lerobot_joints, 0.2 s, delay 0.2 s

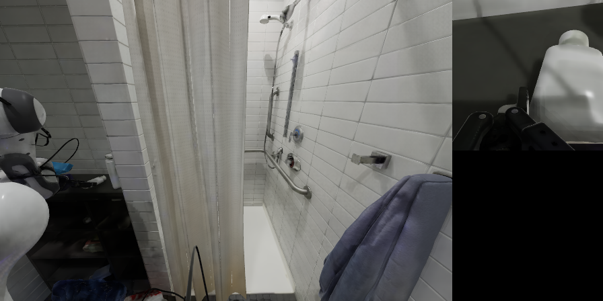R joints 50 54 5 -88 -96 132 -48, 557 540 483, 85 -5 -53, -5 -100 1, 71. Camera -20 -362 945, 93 15 -34, 16 -99 0
{"j1.pos": 49.7, "j2.pos": 53.9, "j3.pos": 4.7, "j4.pos": -88.3, "j5.pos": -95.6, "j6.pos": 132.2, "j7.pos": -48.4, "grip.pos": 81}

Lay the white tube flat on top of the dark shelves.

{"j1.pos": 49.7, "j2.pos": 57.9, "j3.pos": 5.0, "j4.pos": -83.1, "j5.pos": -94.6, "j6.pos": 131.8, "j7.pos": -49.8, "grip.pos": 36}
